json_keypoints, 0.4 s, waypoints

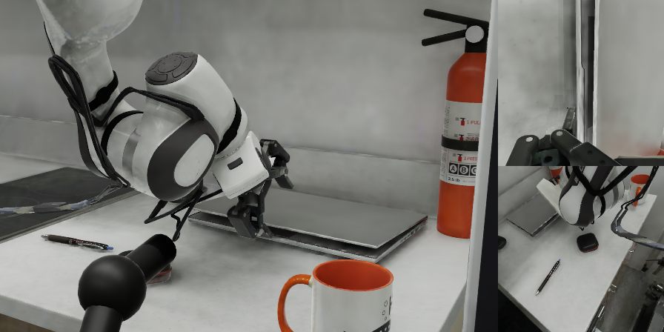R 724 14 54, 71 -4 -70, 70 -2 71, 83. Camera -117 -449 350, 83 51 -23, 52 -85 0
{"arm": {"points": [639.2, 18.9, 137.9, 688.2, 15.1, 16.8, 760.8, 13.2, 90.4]}}

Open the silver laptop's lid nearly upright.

{"arm": {"points": [667.9, 17.1, 134.8, 718.2, 14.5, 14.2, 790.0, 12.2, 88.6]}}
